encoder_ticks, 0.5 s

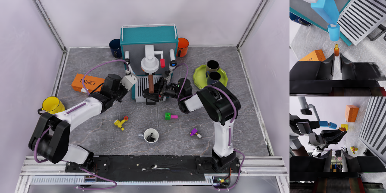R joints 27 118 46 70 -48 88, 316 30 140, 24 97 0, -1 0 -100, 32. L joints -27 82 45 -3 -4 25, 351 153 104, 71 -30 -64, -61 -71 -35, 15. Camera -162 11 952, 49 3 -87, 1 -100 -2
2355,3389,2570,2847,1498,3054,32,1739,2982,2563,2016,2005,2330,15

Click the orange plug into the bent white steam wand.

2355,3389,2570,2847,1498,3054,32,1731,2991,2598,1998,1999,2317,0
